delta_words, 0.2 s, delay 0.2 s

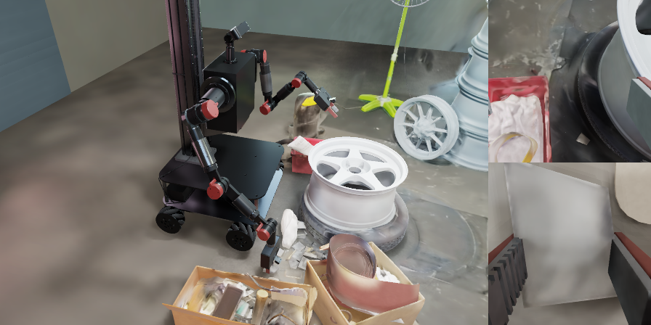R 125 1436 1191, 1 100 0, -42 0 -91, 39. L 529 964 1923, 69 68 -22, -29 -1 -96, 70. Base. Camera 1467, 0 56 83, 100 0 0

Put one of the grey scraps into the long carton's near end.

R left 2 up 3 near 1 close 11 L right 0 tipaway 0 B500500500
